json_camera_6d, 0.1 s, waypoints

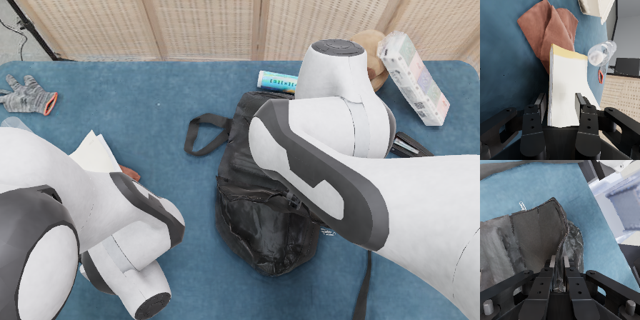R 113 77 710, -5 69 72, -52 60 -61, 7. L -332 114 866, -55 -44 71, -32 -68 -66, 37. Camera 884, 0 -36 -93
{"right": {"position": [0.113, 0.077, 0.710], "rotation": [0.854, 0.403, -0.329, -0.518, 0.602, -0.608], "gripper": 0.007}, "left": {"position": [-0.332, 0.114, 0.866], "rotation": [-0.775, 0.589, -0.230, -0.317, -0.677, -0.665], "gripper": 0.037}}

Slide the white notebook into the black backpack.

{"right": {"position": [0.113, 0.077, 0.710], "rotation": [0.853, 0.405, -0.328, -0.519, 0.602, -0.607], "gripper": 0.000}, "left": {"position": [-0.340, 0.104, 0.870], "rotation": [-0.775, 0.589, -0.229, -0.298, -0.661, -0.689], "gripper": 0.028}}
